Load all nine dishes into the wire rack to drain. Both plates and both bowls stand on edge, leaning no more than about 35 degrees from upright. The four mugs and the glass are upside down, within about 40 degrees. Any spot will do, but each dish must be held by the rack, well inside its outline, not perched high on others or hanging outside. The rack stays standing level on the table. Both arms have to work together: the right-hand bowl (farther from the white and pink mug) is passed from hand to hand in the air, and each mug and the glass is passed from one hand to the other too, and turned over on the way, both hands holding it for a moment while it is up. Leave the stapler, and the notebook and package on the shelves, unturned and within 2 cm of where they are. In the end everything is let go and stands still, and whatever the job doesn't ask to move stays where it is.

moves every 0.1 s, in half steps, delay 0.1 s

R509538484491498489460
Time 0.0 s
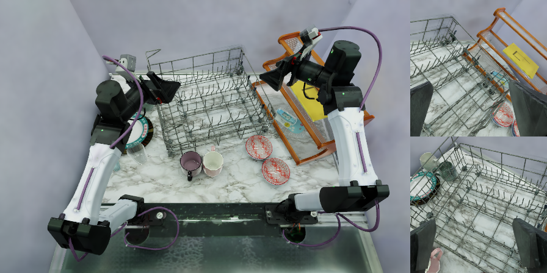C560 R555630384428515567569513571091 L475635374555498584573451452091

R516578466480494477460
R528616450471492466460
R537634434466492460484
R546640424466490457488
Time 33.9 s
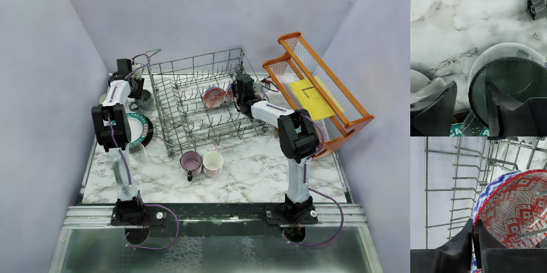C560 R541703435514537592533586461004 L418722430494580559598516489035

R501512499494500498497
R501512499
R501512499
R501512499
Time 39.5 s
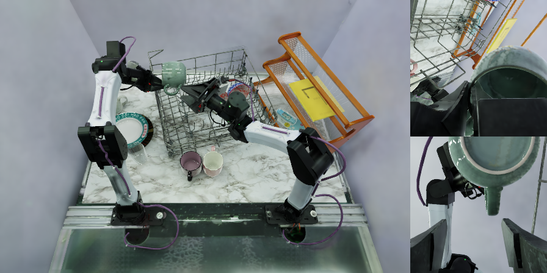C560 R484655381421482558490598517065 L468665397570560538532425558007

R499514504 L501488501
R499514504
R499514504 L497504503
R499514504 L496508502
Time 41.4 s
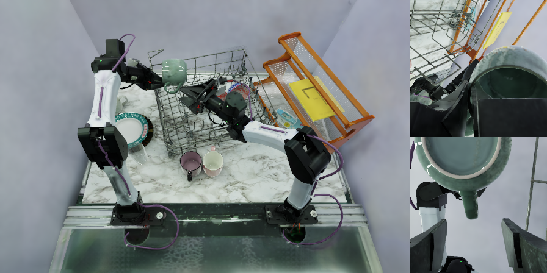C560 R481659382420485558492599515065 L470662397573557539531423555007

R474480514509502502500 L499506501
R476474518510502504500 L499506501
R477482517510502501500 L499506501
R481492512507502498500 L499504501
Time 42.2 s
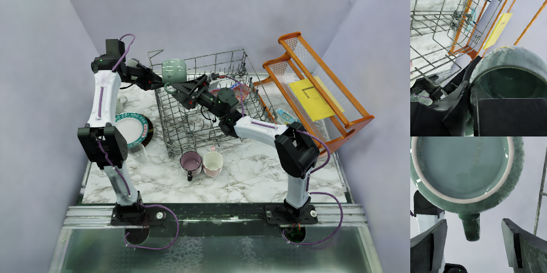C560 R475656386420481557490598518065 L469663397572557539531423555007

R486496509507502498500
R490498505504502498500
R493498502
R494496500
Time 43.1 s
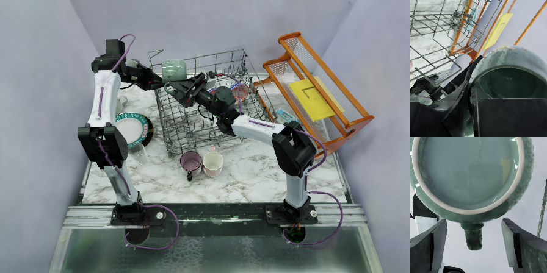C560 R473655387420480556490598520065 L469663397572557539531423556007

hold
hold
hold
hold
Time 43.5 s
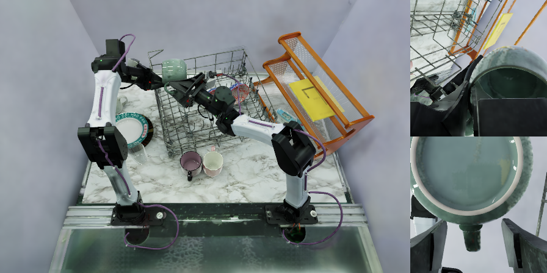C560 R473656387420481557491597520065 L469663397572557539531423556007

hold
R500498500500500500460
R500498500500500500460
R500498500500500500460
R500498500500500500473
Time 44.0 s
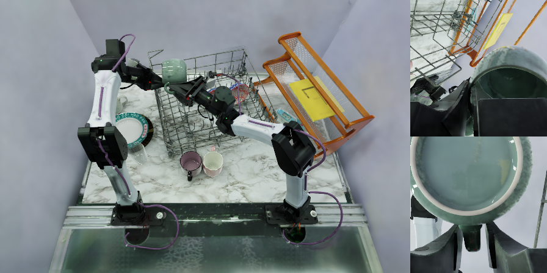C560 R473656387420481557491598520025 L469663397572557539531423556007

R501498499501500501477
R501500499500500500486
R501500499500500500486
R501500499500500500486
L500500500500500500522
L500500500500500500522
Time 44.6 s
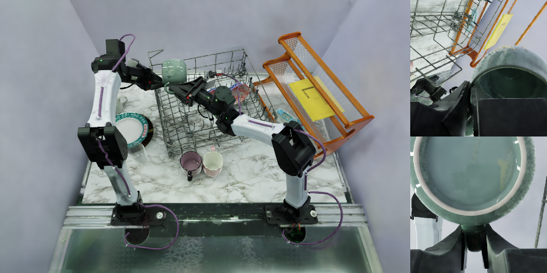C560 R473656387420480557491597520016 L469663397572558539532423556007

R524534497498498485490 L473496492500506503519
R550552491498496472490 L444494488502510507500
R573556490497494455490 L415506478510514525508
R589554490495494439490 L389516471519514541508
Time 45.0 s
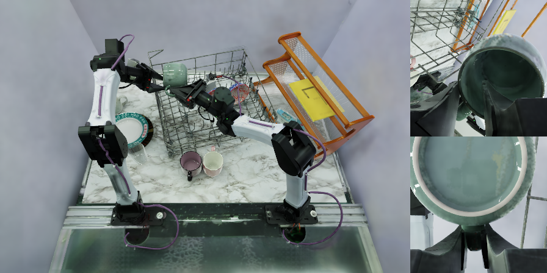C560 R474663387419489557499599517016 L467663396573558536534424555029

R589524488499492435490 L402536445522520557506
R584482478508490440490 L423560424517528566500
R578454473514484443490 L441566410516534573500
R572438476517482445490 L440562402516534576500
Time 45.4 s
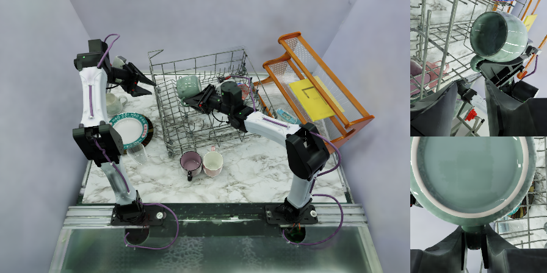C560 R487679388421526555535594506015 L454667391564567537551427544035

R575436481517482445490 L442556406519536578500
R583446482515484444490 L439558412519536578500
R588456479512486441490 L446566420516538578500
R592464480510486437490 L448572429515538577500
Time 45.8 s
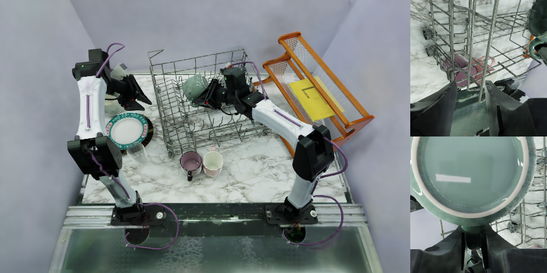C560 R496678387428548550560579510015 L449674377548581534577443529035

R595470483509486436490 L448574438513538579500
R596482489506486433490 L447572445515538577500
R597504493503488430490 L447572448515536577500
R600524493497488428490 L447570451516536576500
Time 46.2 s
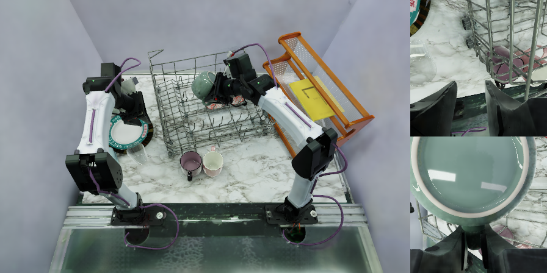C560 R507672386442566548580558518015 L447685365529591530594467509035

R603530490494488425490 L452572455514534569500
R604522491496488427490 L458570460515530561500
R599512500502490432490 L459568471510522549500
R594508503503490436490 L459566480504514538500
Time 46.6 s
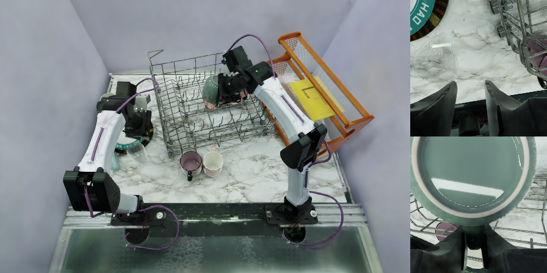C560 R519677386465583543593528523015 L445696355512595530599490490035

R583520496499492443490 L462542498505506528500
R572532491497492449490 L468522506504502522500
R553536488496496465490 L471506509505500518500
R536536492499500477490 L473500506504500517500
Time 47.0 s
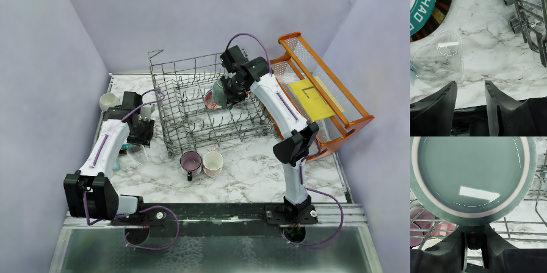C560 R529680386485590541596503528015 L444703353507595530599498485035

R522524496499500489490 L475502502502500515500
R513500501505502497490 L476502500500500516500
R506472505513502503490 L477502499501498514500
R505470507513502503490 L483502498499498510500
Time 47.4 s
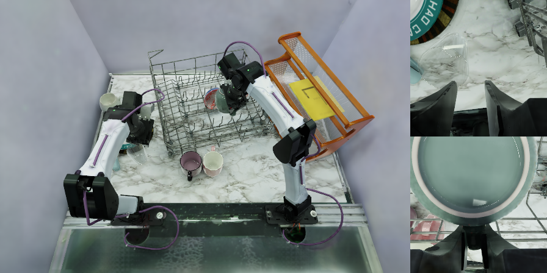C560 R532688385492593536595497530015 L442703353504595532599501485035

R509472502510502504490 L490502496499498507500
R510470501509504502490 L494500498
R508472499509504502490
R508472499509504502490
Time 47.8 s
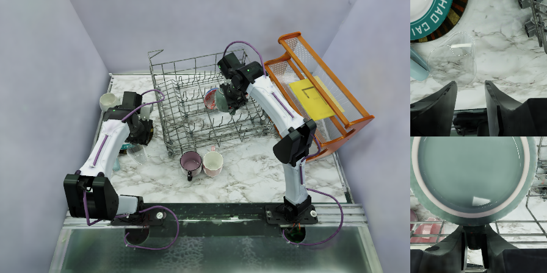C560 R531688385492593537595496530015 L440703353499595532599506485035

R507476498507502504490
R503488500 L503500497
hold
R497512503
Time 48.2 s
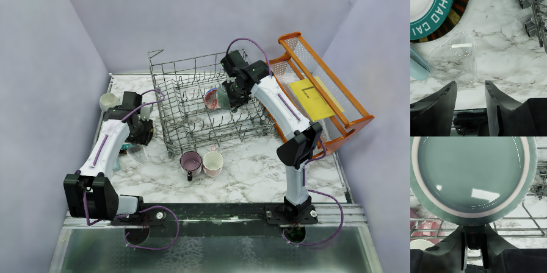C560 R533683385491590542596497529015 L440703353499595532599506485035

R497514503
R496514502
R496512502
R496510502
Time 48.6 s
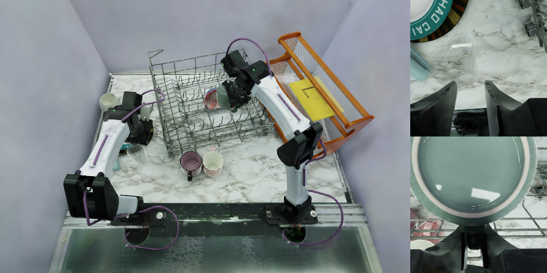C560 R533683385491590542596497529015 L440703353499595532599506485035

R497510503
R497510503
R497510503
R496510502
R497510500
R497506500
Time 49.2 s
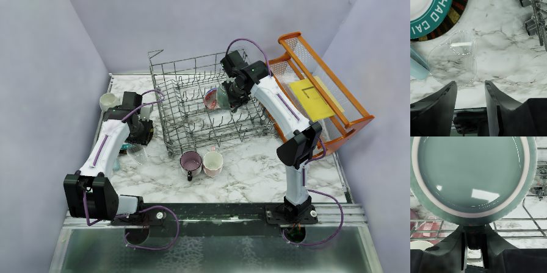C560 R532684385491591541596496529015 L440703353499595531599506485035

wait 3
R504504493494502498490 L503512503503500500500
R505510486488502495490 L504522504504500498500
R506514484484502494490 L504538504
R506512481481502494490 L506546508507500498500
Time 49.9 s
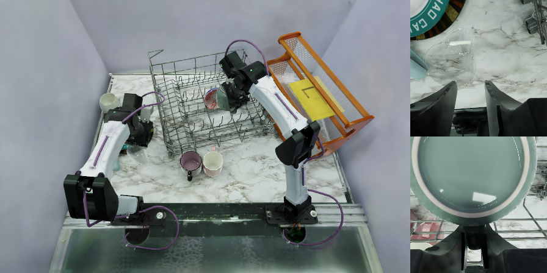C560 R532686385493592539596496529015 L440705352499595530599505485035

R506508481483502495490 L505552512507500498500
R504508480483502495490 L504552517508500499500
R503520484487502497490 L501546520508500499500
R499534492490502499490 L500540521508500499500
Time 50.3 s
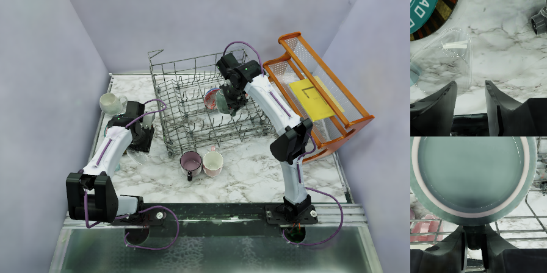C560 R532689384496595532596495528015 L440714350500596529599505485035

R501550493492502501490 L501534520507500498500
R500562494492500501490 L501530517
R501558493493500502490 L502520515
R500540497496500504490 L501514514
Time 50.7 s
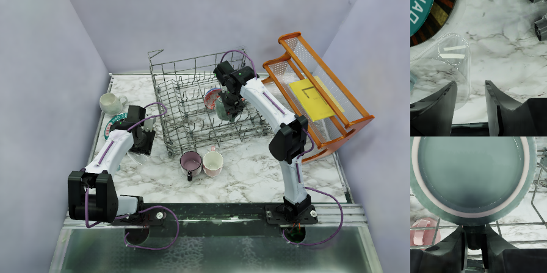C560 R532701383499597525596494529015 L440718350500595530599505485035

R499522499 L501508514
R503512497500502506490 L501508511
R505510494 L501508511
R508508491499502501490 L501508508
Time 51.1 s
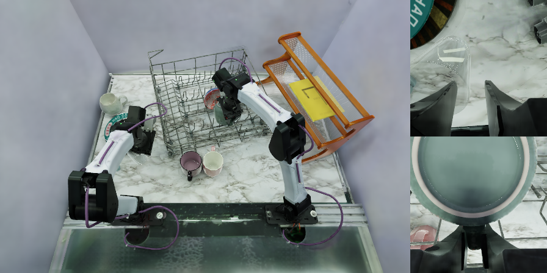C560 R531709383499597523595494529015 L441719351501595532599504485035

R508502491 L501508508
R507492493 L500504506
R508494491497502503490
R508496491
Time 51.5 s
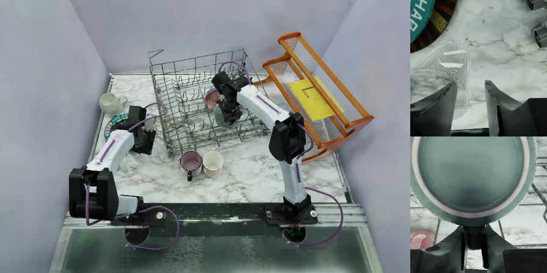C560 R531712383499598522595494529015 L441720352501595532599504485035

R508496491
R508502491497502503490
R505494491
R502486494
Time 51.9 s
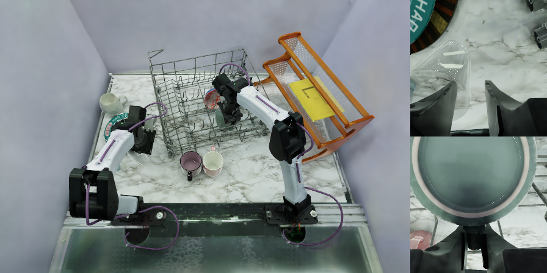C560 R532714382500598521596494529015 L441720352501595532599504485035

R502486494
R502486494
R502486494
R502486494
R502486494
R502486494
R502488494
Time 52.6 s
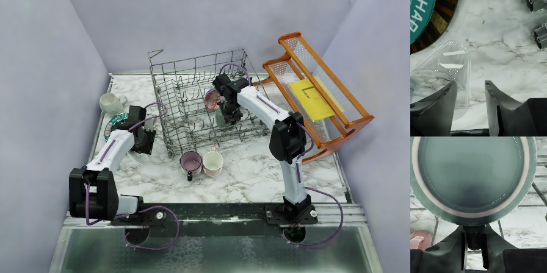C560 R532714382499598521596495529015 L441720352501595532599504485035

R502488494
R502488494
R504490496
R504492496
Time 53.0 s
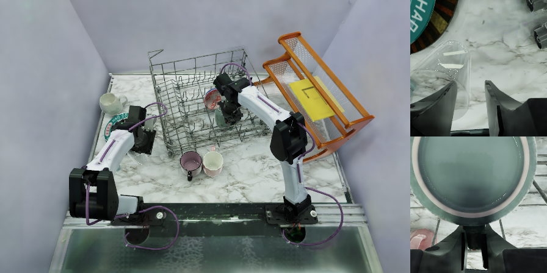C560 R532714382498598521596496528015 L441720352501595532599504485035

R504496496
R504500496
R504502496
R505504497
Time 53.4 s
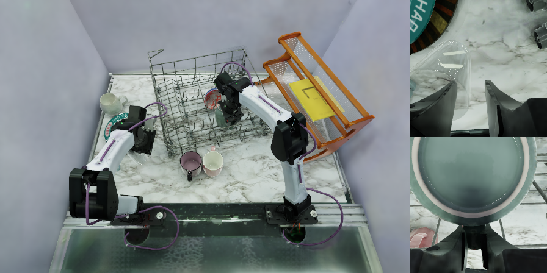C560 R532712382497598521596497528015 L441720352501595532599504485035

R504502498
hold
hold
hold
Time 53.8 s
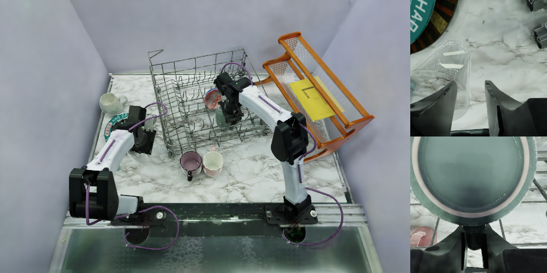C560 R532712381498598521596496528015 L441720352501595532599504485035

hold
R501502501501500499514 L500500500499500501465
R500502503501500499514 L500500500499500501465
R504470490500500497513 L500500500499500501477
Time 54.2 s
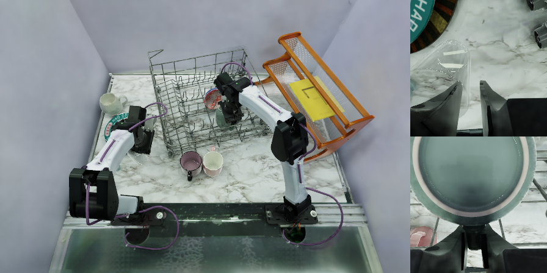C560 R533712381498598521596496528021 L441720352501595532599504485014

R504442477496500496500 L499498501500498500495
R483412480495500514540 L499498501500498500495
R461388490499502534540 L499498501500498500495
R441396504505502558540 L499474486493500502495
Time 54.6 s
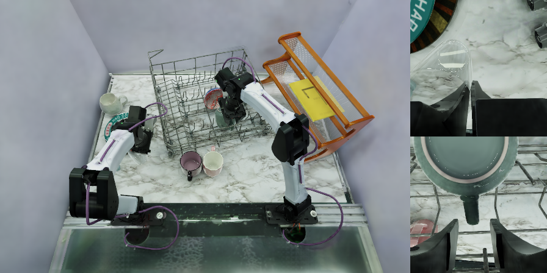C560 R532704382496597523596497527053 L441720352501595532599505485006

R430410516509502572525 L498450472487500502495
R436424515509502580520 L503410473491496495495
R440434514508502582509 L507376483499494486495
R441440501505498582500 L513350485508488475495
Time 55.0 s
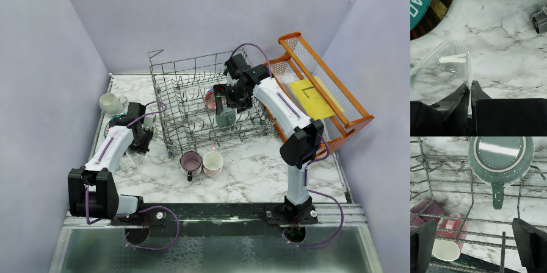C560 R527689383469590530594523525090 L441713349501597526599503484006

R438432498507496586500 L517336481514482467495
R439422494508494587500 L521332473515476459495
R443412492510494589500 L529334467513476455495
R448402489512492589500 L539338465513476450495
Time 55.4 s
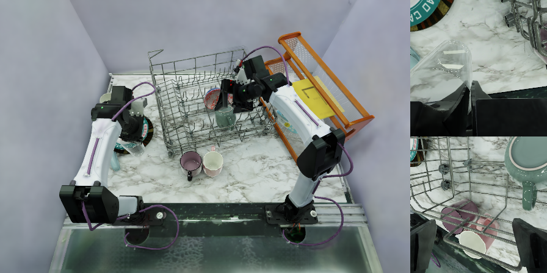C560 R523680380441573534581554523091 L442689350512593534599491491006

R454398486512490589500 L547338465512476447495
R462402477512488586500 L558338471515474441495
R470404471511486584500 L565336478518474438495
R481414461512484580500 L582348489513476431495
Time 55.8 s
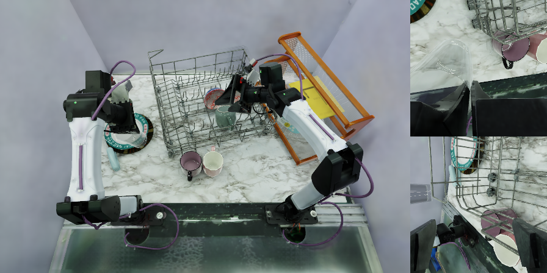C560 R520669376420545539556579524091 L447664347526586545595470502006

R487416457510482576500 L596354497508478427495
R494420452511482572500 L618372511504486423495
R500420449513482567500 L633386525501494421495
R507424444512482564500 L651402532495502418495
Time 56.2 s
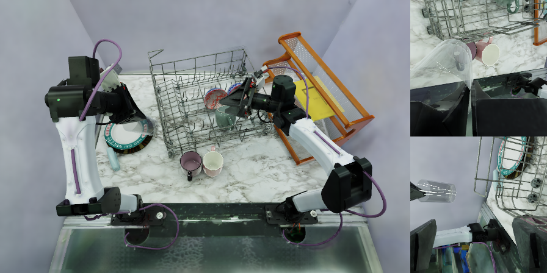C560 R520660369409515539526593527091 L458645348543574552582444510006

R512426441512482562500 L654404546494504417495
R518430441512482559500 L655408554492508418495
R522436439512484556500 L655410554491510420495
R525446442509484550500 L643424549487512427495
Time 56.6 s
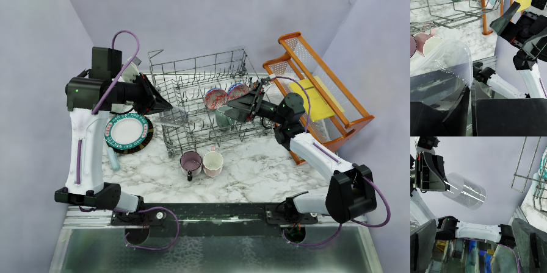C560 R522652361407487535498596529091 L480637353566561545561422516006

R525458445507486546500 L632432545486512434495
R522470458505488537500 L604440533490512445495
R517482469503492527500 L584446523494512455495
R510492485501494517500 L553448510501510466495
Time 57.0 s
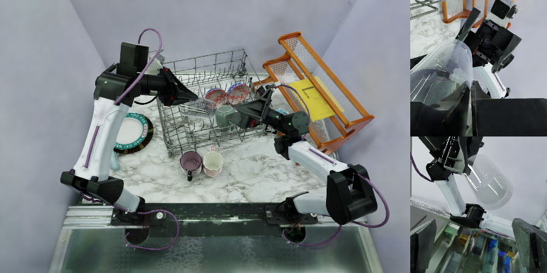C560 R525647353410468529477593530091 L498635359580549536542413525006

R505502497499498510500 L533450502507508474495
R502508504 L520454496510508480495
R499514510 L512460495512508484495
R498516511 L512464492510508485495
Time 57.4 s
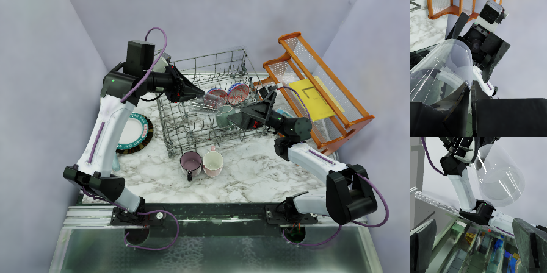C560 R526644351411462527471590531091 L502634361583544534536411528006

R498518511 L511466491510508485495
R497520513 L509468492512508487495
R497520513 L507472493511506491495
R495516512 L502474494511502494495
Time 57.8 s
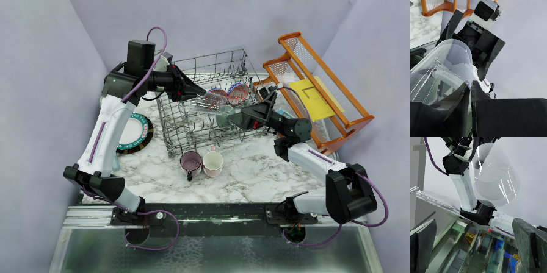C560 R526644351412462527470590531091 L503632361585541533533409526006

R498508506 L500478494510500495495
L497484495507500498495
L497490495
L497500500
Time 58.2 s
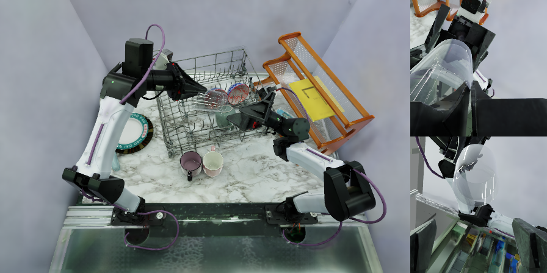C560 R526646352412462528471591530091 L503629360587537533531407522006

L499506504
L499506504
L499506504
L499506504
L499506504
L499506504
L499504504
L499504504
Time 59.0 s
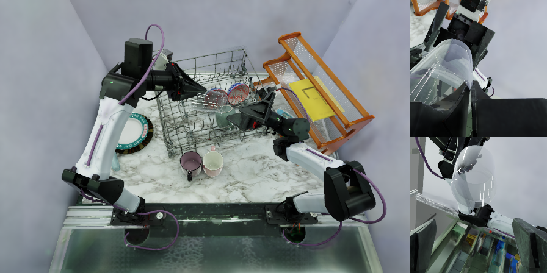C560 R526646352412462528471591530091 L503629359587537533531407522006

L500502506
L500502506
L500502503
hold
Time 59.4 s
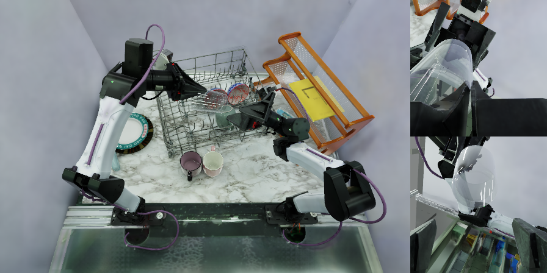C560 R526646352412463528471591529091 L503629360587537533531408523006

hold
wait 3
R490496505
R479496511500504500500
R466490518
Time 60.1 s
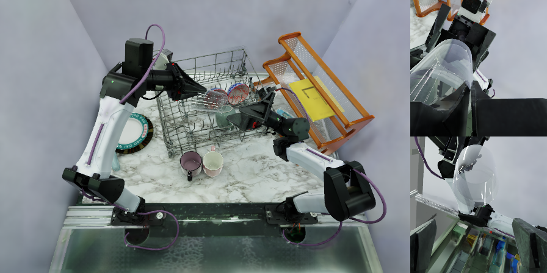C560 R526646352412463529471591529091 L503629360587538533531408522006

R453484523501504501500
R449474527503506503500
R451472528506506502500
R462474525506506502500
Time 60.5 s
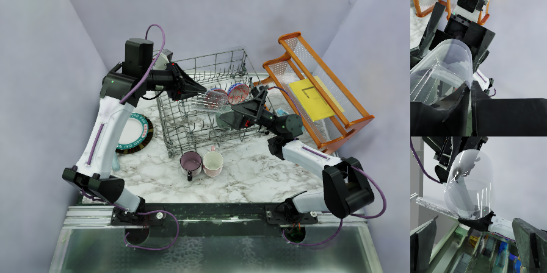C560 R519645353412463529470592527091 L503629360587538533531408522006

R469474523506506502500
R471478520504506501500
R474478517507504501500
R475480513507502501500
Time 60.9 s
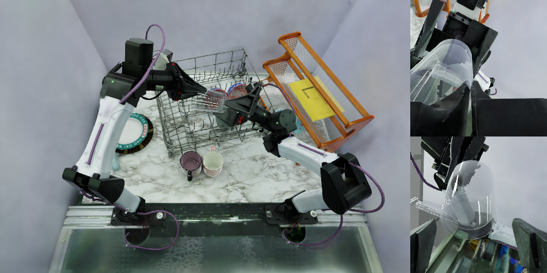C560 R514643356412463530470592527091 L503629360587538533531408522006

R484484512507502501500
R484484509507502501500
R482482508507502501500
R478478507507502501500
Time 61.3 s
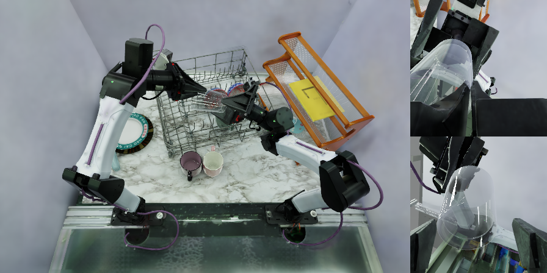C560 R512642357412463531470592527091 L503629360587537533531408522006

R482480505507500501500
R489484506507500501500
R493488507507502501500
R495488506507502501500
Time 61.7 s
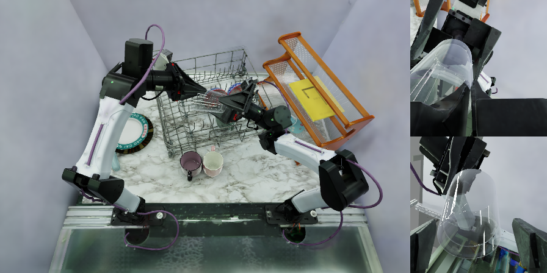C560 R510641357412462530470592527091 L503629360587538533531408522006

R496486504507502501500
R495486503507500501460
R495488503507500501460
R496494502504500501460
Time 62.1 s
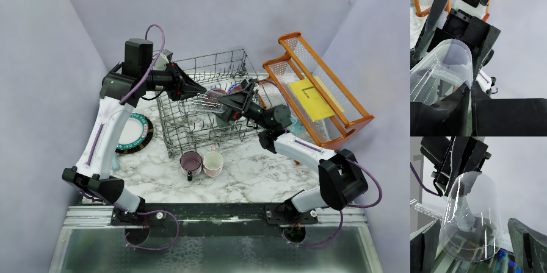C560 R510640358413461530470591529072 L503629360586538534531408522006

R497500500503500500460
R499500499501500499460
R499500499501500499460
hold
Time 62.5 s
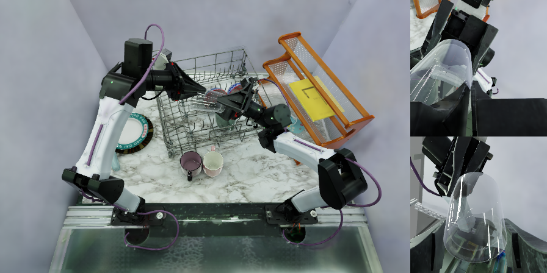C560 R510640358413461530469591529063 L503629360586537534531408521006

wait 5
L503502500499500499523
L503502500499500499523
R516534509498502485490 L468502491500506506520
R541556517496502475490 L432508480502510513500
R554568529495508461490 L398526498513510525508
